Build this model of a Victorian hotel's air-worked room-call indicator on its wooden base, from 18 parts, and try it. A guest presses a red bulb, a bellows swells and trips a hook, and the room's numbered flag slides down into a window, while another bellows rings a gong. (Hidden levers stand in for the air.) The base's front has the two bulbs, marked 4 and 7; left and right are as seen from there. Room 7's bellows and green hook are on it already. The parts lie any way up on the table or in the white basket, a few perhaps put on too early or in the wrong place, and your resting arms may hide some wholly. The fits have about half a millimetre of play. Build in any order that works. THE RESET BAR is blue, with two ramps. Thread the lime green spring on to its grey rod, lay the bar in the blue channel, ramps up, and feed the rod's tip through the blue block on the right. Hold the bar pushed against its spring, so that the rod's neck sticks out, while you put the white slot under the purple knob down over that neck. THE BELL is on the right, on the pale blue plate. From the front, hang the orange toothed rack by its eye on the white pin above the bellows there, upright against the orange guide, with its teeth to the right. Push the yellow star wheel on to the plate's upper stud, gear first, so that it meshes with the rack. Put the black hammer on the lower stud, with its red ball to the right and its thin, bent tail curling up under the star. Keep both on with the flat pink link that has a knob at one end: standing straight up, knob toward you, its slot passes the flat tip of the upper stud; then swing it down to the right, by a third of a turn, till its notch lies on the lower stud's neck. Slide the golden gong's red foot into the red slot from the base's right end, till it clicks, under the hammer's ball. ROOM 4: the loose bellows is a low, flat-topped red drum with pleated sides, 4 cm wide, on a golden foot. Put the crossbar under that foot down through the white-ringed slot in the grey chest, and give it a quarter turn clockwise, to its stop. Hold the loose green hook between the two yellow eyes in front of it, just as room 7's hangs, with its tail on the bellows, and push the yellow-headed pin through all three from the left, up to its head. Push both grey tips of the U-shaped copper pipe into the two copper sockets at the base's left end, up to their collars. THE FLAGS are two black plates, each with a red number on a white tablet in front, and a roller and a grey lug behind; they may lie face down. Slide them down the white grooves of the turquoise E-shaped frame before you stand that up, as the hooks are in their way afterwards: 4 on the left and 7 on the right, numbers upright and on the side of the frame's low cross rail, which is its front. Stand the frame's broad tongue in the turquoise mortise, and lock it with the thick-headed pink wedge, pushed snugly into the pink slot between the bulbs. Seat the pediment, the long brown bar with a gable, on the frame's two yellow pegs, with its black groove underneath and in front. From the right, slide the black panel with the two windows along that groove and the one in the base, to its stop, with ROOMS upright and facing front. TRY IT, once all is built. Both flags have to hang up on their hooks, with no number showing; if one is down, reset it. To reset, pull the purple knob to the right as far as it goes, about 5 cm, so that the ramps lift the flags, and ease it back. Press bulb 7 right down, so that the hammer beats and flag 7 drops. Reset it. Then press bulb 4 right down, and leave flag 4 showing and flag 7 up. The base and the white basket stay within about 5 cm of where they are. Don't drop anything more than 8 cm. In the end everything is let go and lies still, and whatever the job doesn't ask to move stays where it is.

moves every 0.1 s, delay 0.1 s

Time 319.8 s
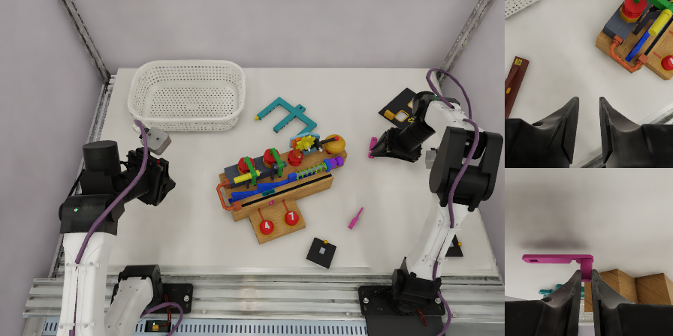C559 R588730402477597506473500404012 L452682354546558568585495447023

R480432502515465486490
R476430500518459483490
R475434497519457481490
R478446493518456479490
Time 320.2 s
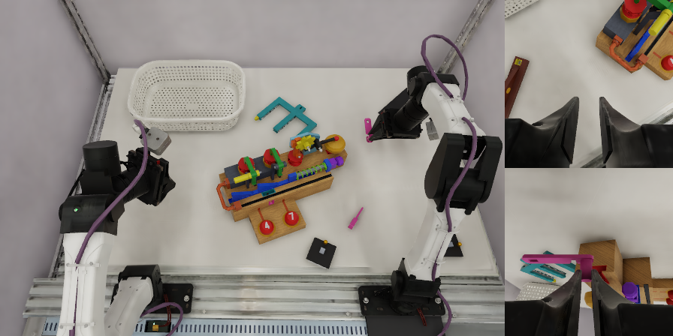C559 R580710405487598517509518402012 L452682354546558568585495447023

R480455492517457477490
R482460493517457476490
R483460496519457475490
R484460498520457474490
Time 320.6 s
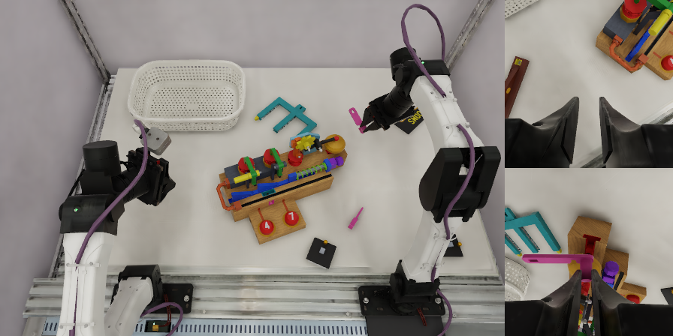C559 R572699402497596528552525418012 L452682354546558568585495447023

R484460500521458473490
R484460504523459472490
R483460508525460472490
R483461510526461471490
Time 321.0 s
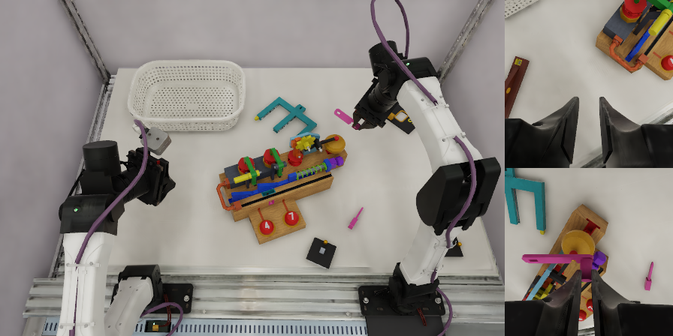C559 R564690399504590542585520451012 L452682354546558568585495447023

R483463510525462470490
R483469509525464469490
R482472509524465467490
R481474508525467466490
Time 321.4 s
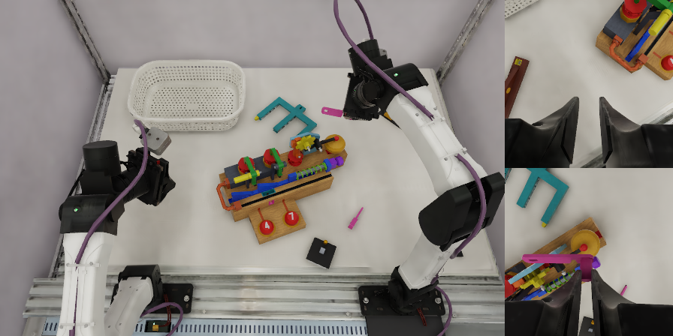C559 R557681398505579562600501490012 L452682354546558568585495447023

R478470509527468466490
R477468508529470466490
R476466507530472466490
R474466504532475466490
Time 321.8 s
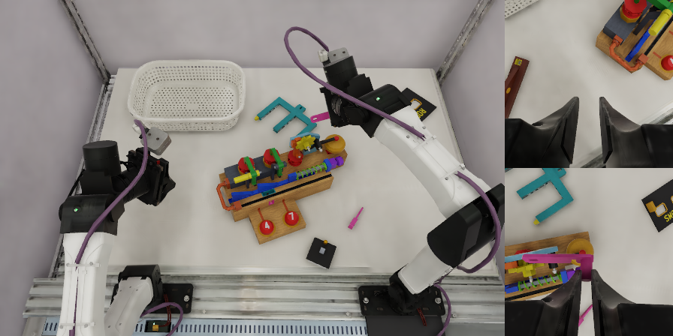C559 R548676396503564577592468522012 L452682354546558568585495447023

R473466501533477466490
R473469495534480466490
R474470490535483466490
R477474481536486467490
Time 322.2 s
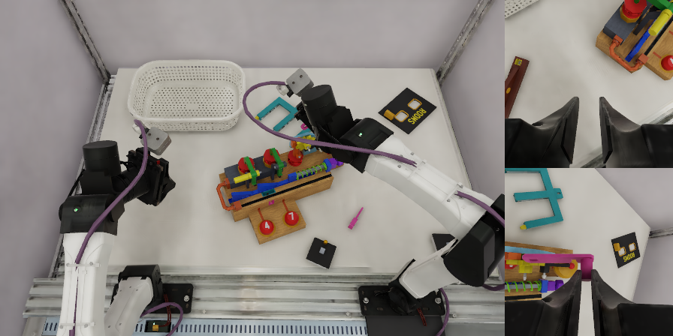C559 R538673392498543590566433534012 L452682354546558568585495447023

R480476474536489467490
R489488465535492469490
R496496458534495471490
R507509460529497475490
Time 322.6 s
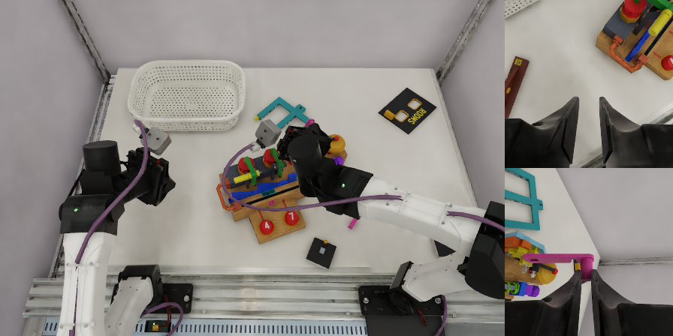C559 R531676381491519598529407521012 L452682354546558568585495447023

R514514464524499479490
R517513480519500485490
R516509493516500490490
R512506509511502495490
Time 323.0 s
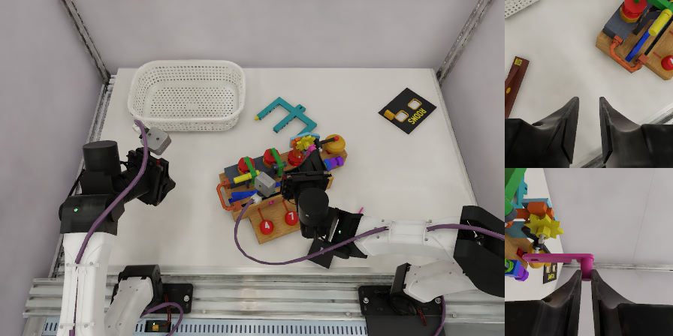C559 R533684372489506599503400506012 L452682354546558568585495447023

R509510518507503497490
R508505517504503500490
R505502510504500502490
R500498502504498504490
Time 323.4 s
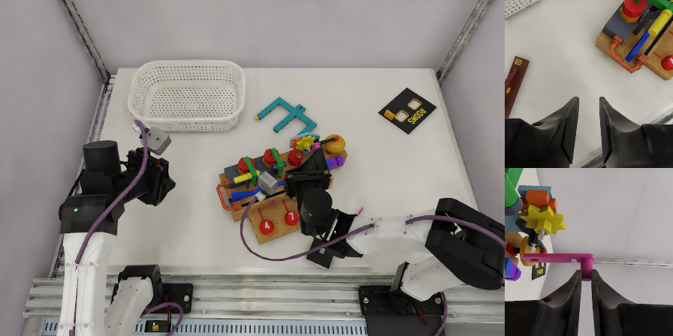C559 R536688376494503600496400503012 L452682354546558568585495447023

R499497501503498504490
R500500500502498503490
R500501500502498503490
R500501500502498502490
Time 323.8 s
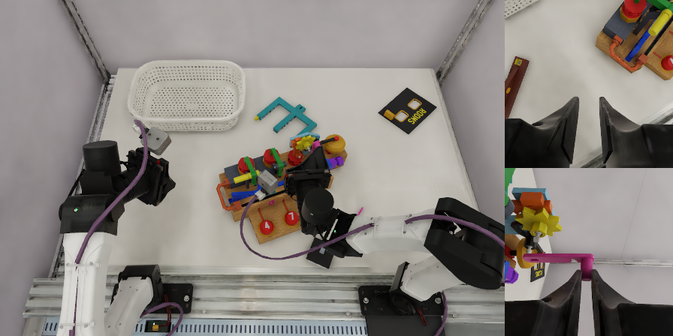C559 R536686376493501600498400501012 L452682354546558568585495447023

R501502500
R501503500
hold
hold
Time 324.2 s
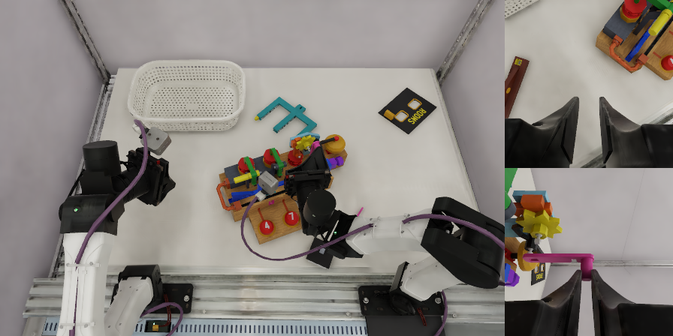C559 R536687376491500600500400500012 L452682354546558568585495447023

hold
hold
hold
hold
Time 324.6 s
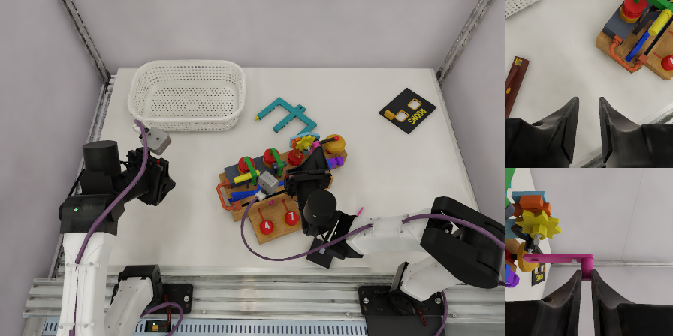C559 R536687377491500600500400500012 L452682354546558568585495447023

R499501504
R497501507
R497501509
R495498510
R495494507
R494491505
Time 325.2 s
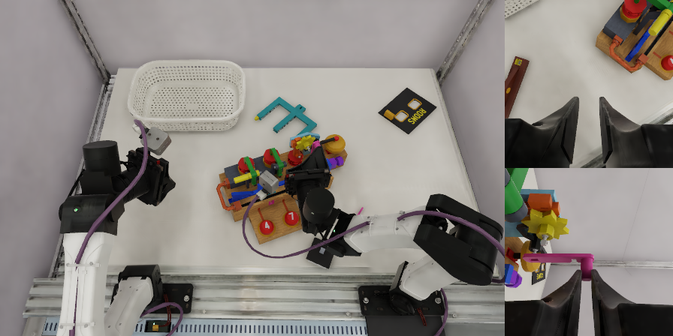C559 R537690379492502600497400501012 L452682354546558568585495447023

R494490503502500503490
R494490503502500503490
R494490503502500503490
R494489503502500503490
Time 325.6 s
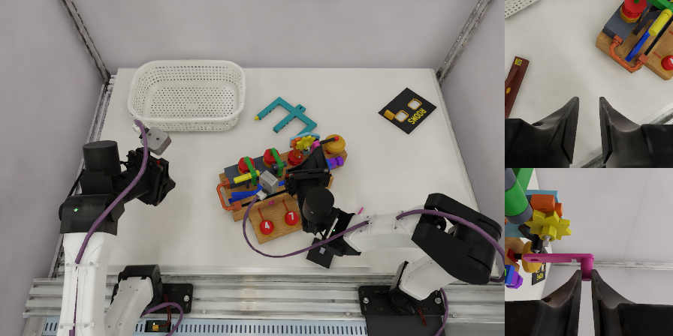C559 R536690379492502600496400501012 L452682354546558568585495447023

R495489502502500503490
R496491502
R498496500
hold
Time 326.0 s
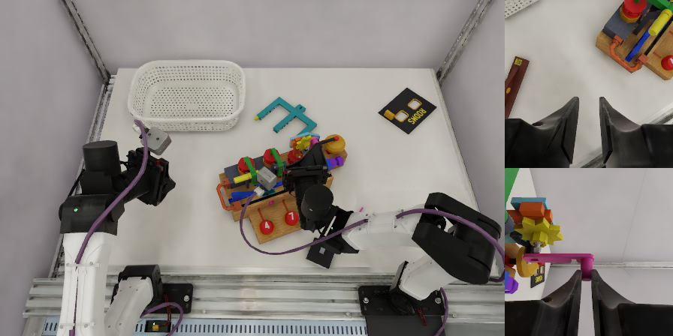C559 R535687380492500600499400500012 L452682354546558568585495447023

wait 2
R499499499
R498499498
R498499498
hold
R499500500
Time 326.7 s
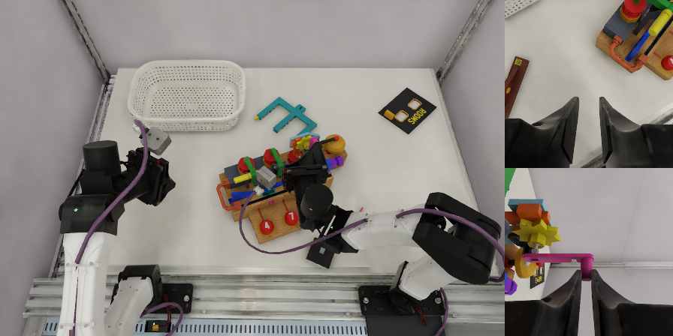C559 R535687380492499600500400499012 L452682354546558568585495447023

R500500501
R499500502
R499501504
R498501504
R498502505
R499502504
R499502505
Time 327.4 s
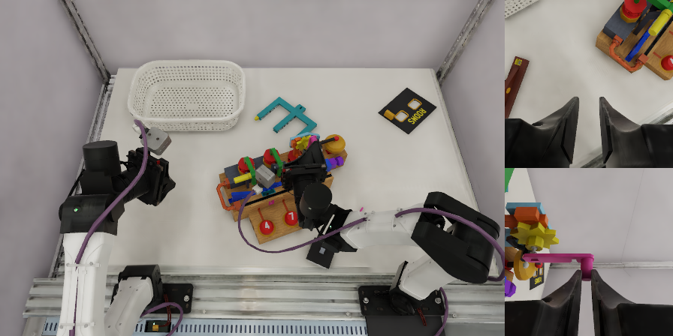C559 R534686380492499600500400499012 L452682354546558568585495447023

R499502504
R499502504
R499502504
R500501504
R500501503
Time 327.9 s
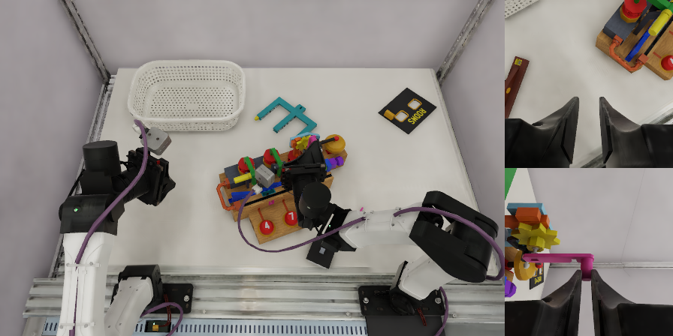C559 R534687381492500600499400499012 L452682354546558568585495447023

hold
hold
hold
R499500502
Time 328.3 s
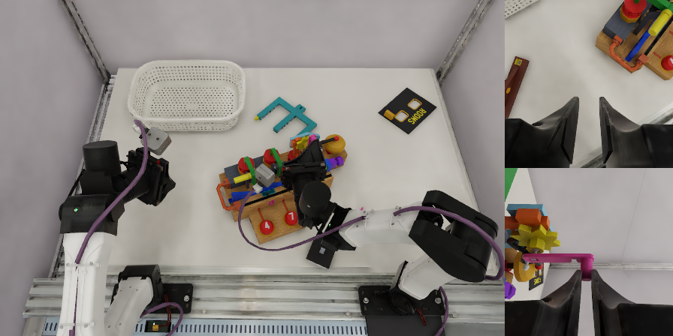C559 R534687381492500600498400500012 L452682354546558568585495447023

R499500504500500502490
R499500504
R499500503
hold
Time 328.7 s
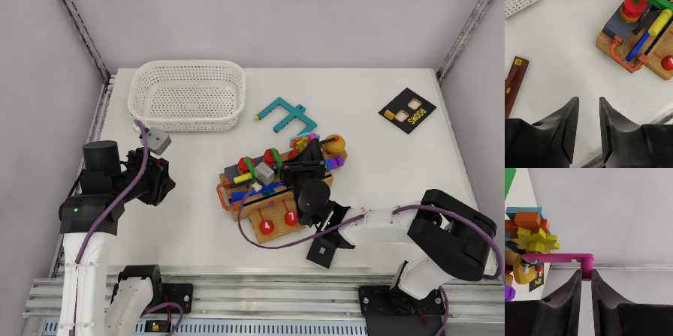C559 R534687383492500600499400500012 L452682354546558568585495447023

hold
hold
hold
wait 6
R500501500502500501490
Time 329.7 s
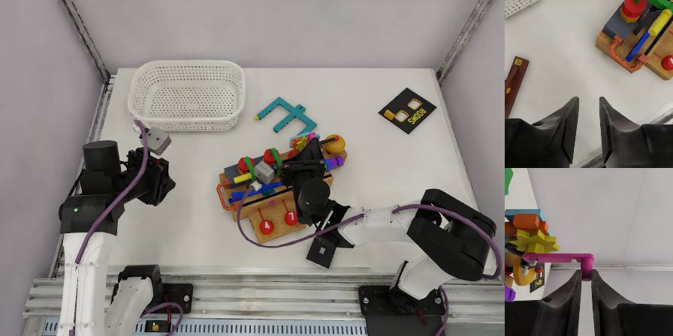C559 R534687383492500600500400500012 L452682354546558568584495447023

R500501501504500501490
R500501501504500501490
hold
hold
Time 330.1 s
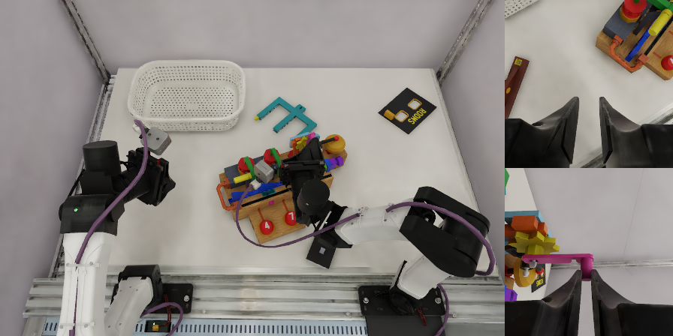C559 R534687383494497600503400497012 L452682354546558568584495447023

hold
R499500500501498498490
R499500500501498498490
R499501500501498498490
R499500500501497498490
R502500500499497503490
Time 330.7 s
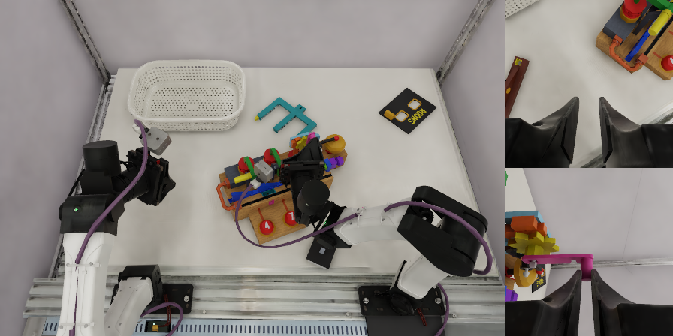C559 R534687383494496600503400497012 L452682354546558568584495447023

R505500501497497508490
R505500501496497509490
R507501502495496512490
R508501503494496514490
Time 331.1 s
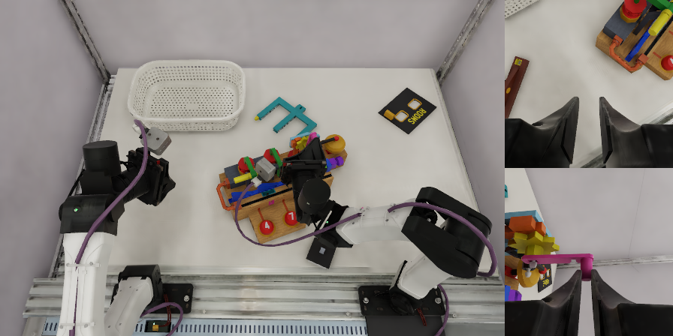C559 R535687383495498600511401499012 L452682354546558568584495447023

R508501503493496515490
R509501503493496516490
R509502503493497517490
R509502502493497516490
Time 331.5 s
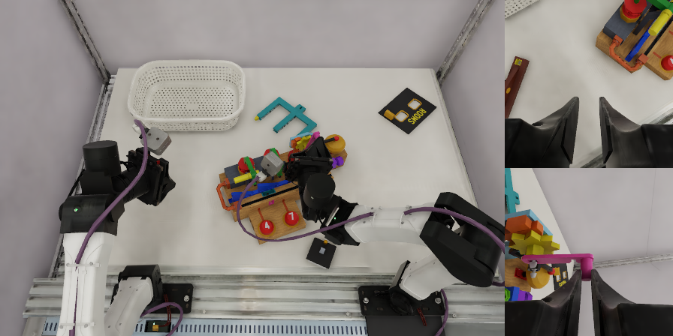C559 R537687384493503600526404504012 L452682354546558568584495447023

R509502502493497516490
R509502502492497517490
R508502501494498514490
R505501500495499509490
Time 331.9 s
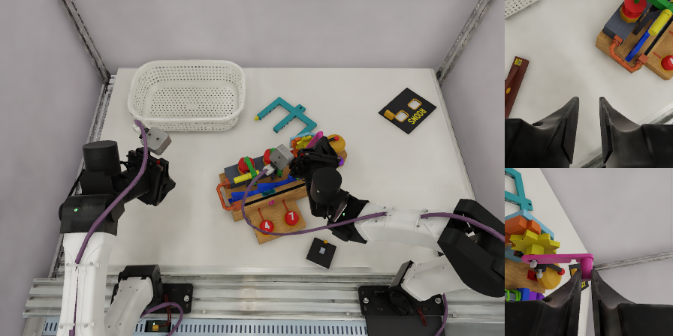C559 R540688385490507599542410511012 L452682354546558568584495447023

R503500499497499504490
R502499499
R502498499
R502498499
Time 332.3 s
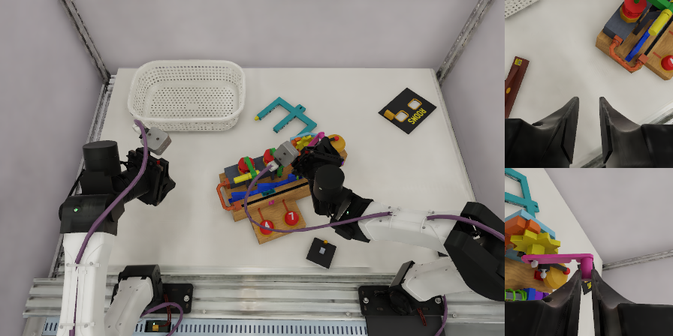C559 R540688385490508599546412512012 L452682354546558568584495447023

R501498499
R501498499
R501498499
R501498499
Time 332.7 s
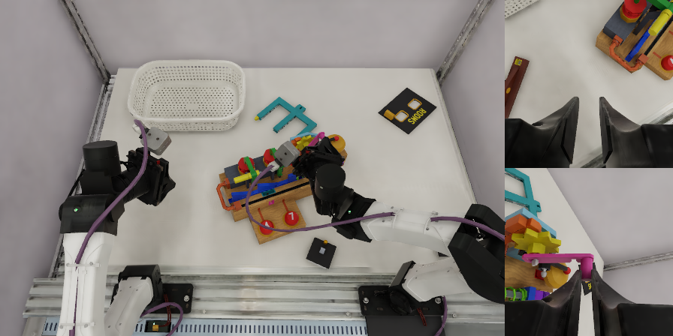C559 R540688385488510599545412514012 L452682354546558568584495447023

R501498500
R501498500
R501498500
R501498500
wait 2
R500504500495499507490
R500509501489498514490
R503511502485497524490
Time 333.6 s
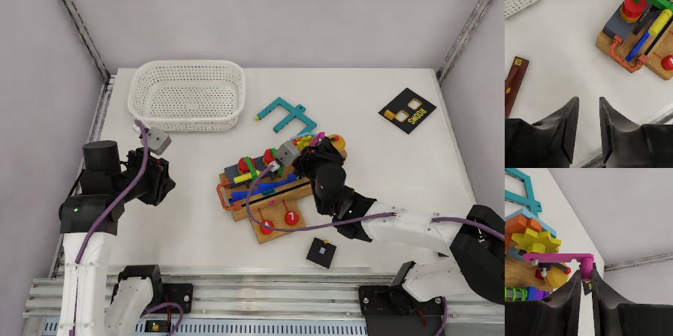C559 R541688385488512599548414516012 L452682354546558568584495447023

R505514502484497531490
R505515502484497536490
R504516501484497538490
R502516501484497539490
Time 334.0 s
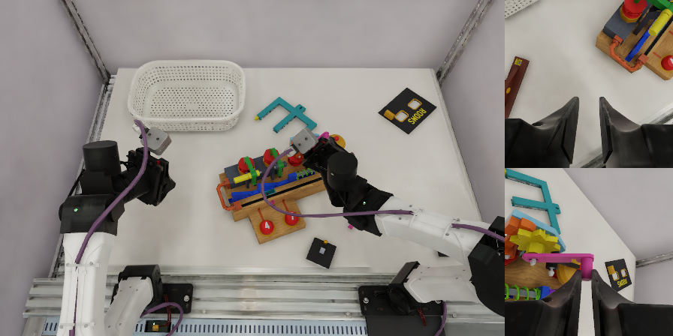C559 R545691387482520596571435527012 L452682354546558568584495447023

R500517500484496540490
R498517499485496541490
R497517499485496542490
R497517498487497542490
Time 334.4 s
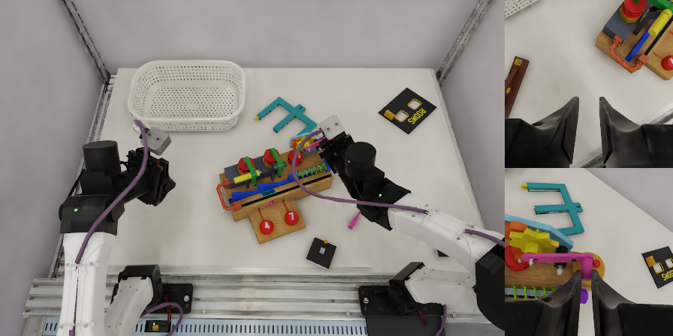C559 R548695388475527593588467534012 L452682354546558568584495447023

R496516498488497540490
R498516498490499533490
R500515499492500526490
R500511499495500517490
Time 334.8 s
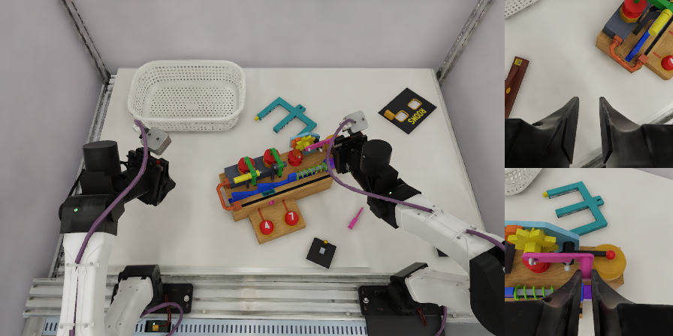C559 R550700388467529590594500534012 L452682354546558568584495447023

R499507500498500511490
R499505500500500507490
R499504500501500505490
R499504500501500505490
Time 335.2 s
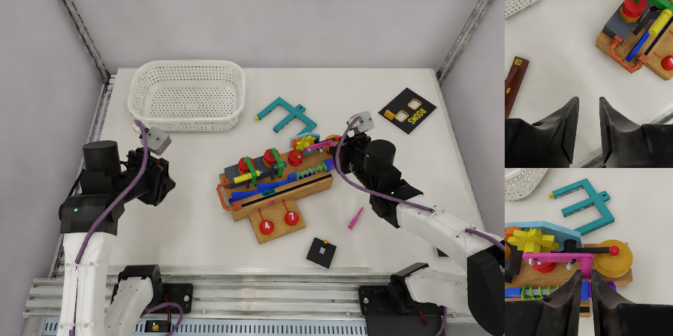C559 R550701388466530589594507534012 L452682354546558568584495447023

R499503500501499504490
R499503500502499504490
R499503500501499503490
R499502500
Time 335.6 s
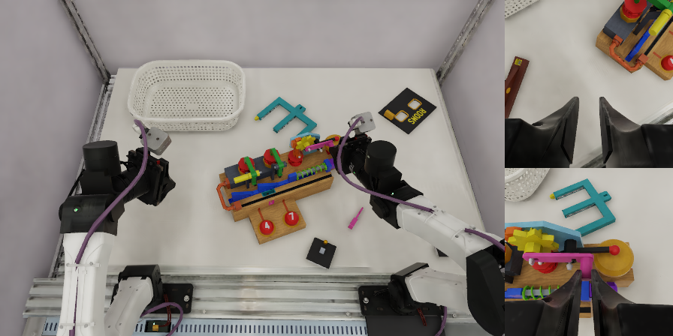C559 R550701388465529589594509534012 L452682354546558568584495447023

R499502500
R499502500
R499505500499499507490
R498507499498498512490
R498510499496498517490
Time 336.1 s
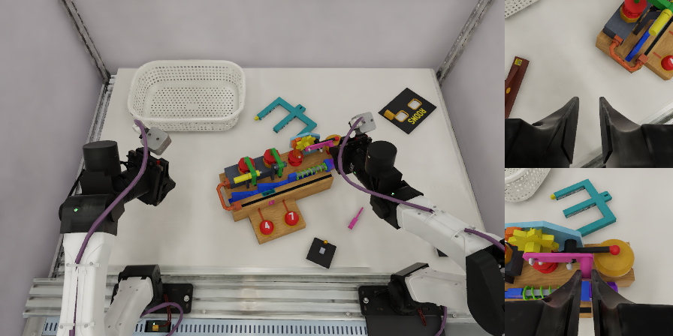C559 R550701388464528589593512534012 L452682354546558568584495447023

R498511499495499520490
R498508499496499515490
R497508498496499515490
R497509498495499516490
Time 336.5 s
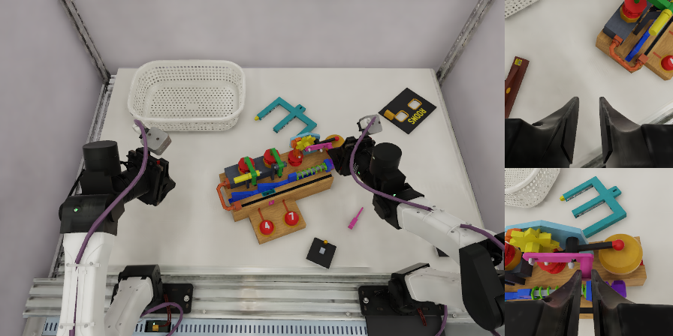C559 R550704388460527587590527533012 L452682354546558568584495447023

R497508499497499514490
R496509498496499516490
R495512497494499518490
R495511497494499515490
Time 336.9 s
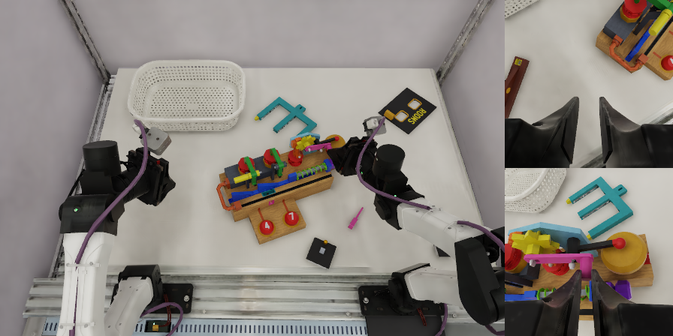C559 R549705389457524587586539532012 L452682354546558568584495447023

R495512496493499516490
R494512496494499516490
R495510496495499514490
R496508497497499510490
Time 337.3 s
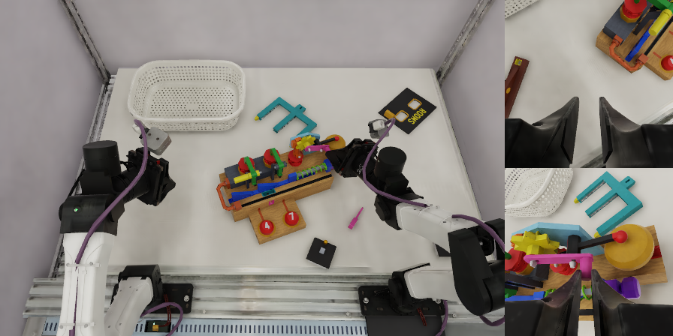C559 R549707388454523586580552530012 L452682354546558568584495447023

R498506498498499505490
R498505498499499503490
R498505498
R498505498
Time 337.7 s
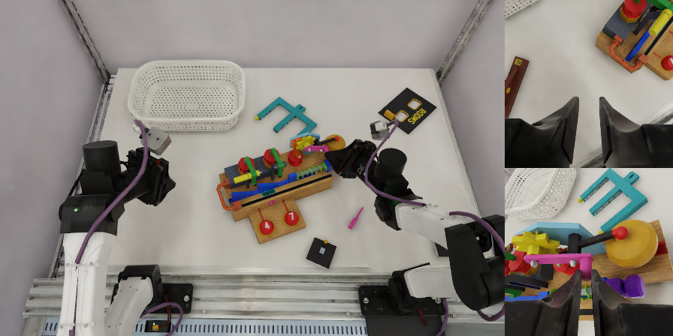C559 R548707388453522585578555529012 L452682354546558568584495447023

R499504498
R499504498
R500504498
R500504498
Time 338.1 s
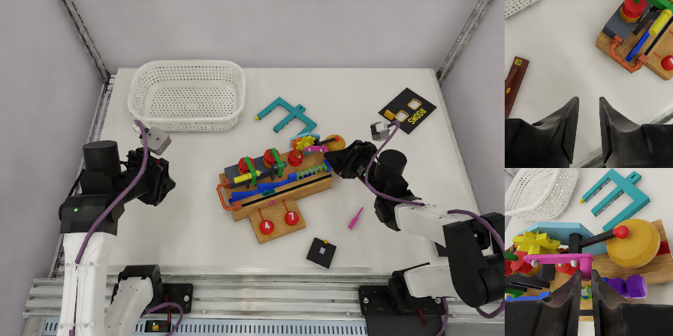C559 R548707388452521585577557529012 L452682354546558568584495447023

R500503498
R500503498
R500503498
R500503498
R500503498
R500503498
R500503498
R500503498
R500503499
R500503499
R500503499499499499530 L508502508497504498500
R500503499499500499530 L516503515494507497500
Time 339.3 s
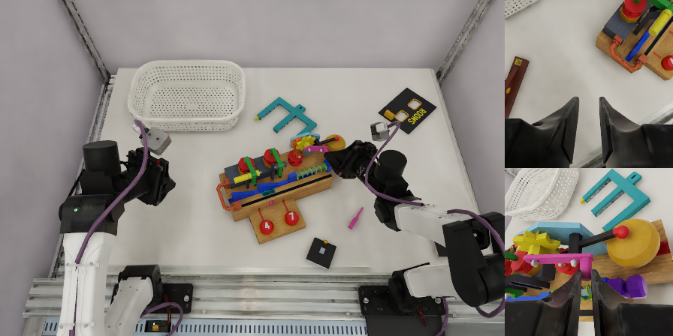C559 R548707388452521585577557530014 L452682354546558568584495447023

R500503499499500499526 L532504526489510497500
R502500502 L543503537487512497500
R503498500 L550497551490509500507
R505497496501502499500 L549493562494503502507
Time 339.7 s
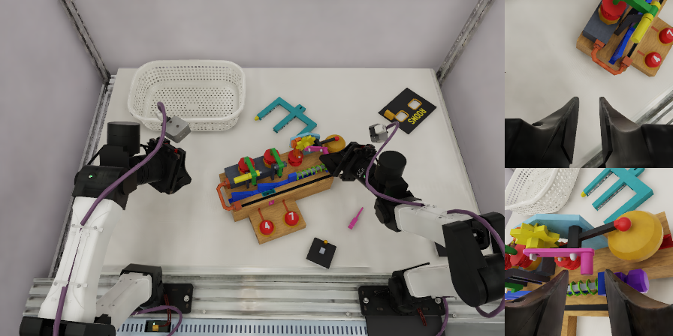C559 R547709387450523584576557530041 L465687362557567548575483436024

R508497491500501499500 L541492573500495504512
R510495486 L533492581504490504507
R513491483 L522500586506485504511
R514491479 L516505589506484504507
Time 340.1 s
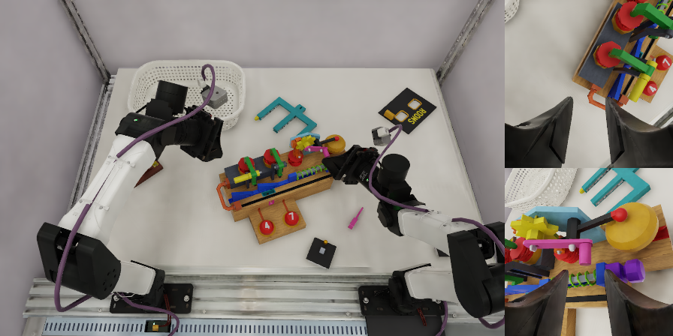C559 R550708383451523584577557529041 L479688383553571546576483437037

R513491483502501500500 L516512587507485504510
R511492488 L517515586508487504506
R506497494 L525521579508490504506
R503501497 L532525574508493503500
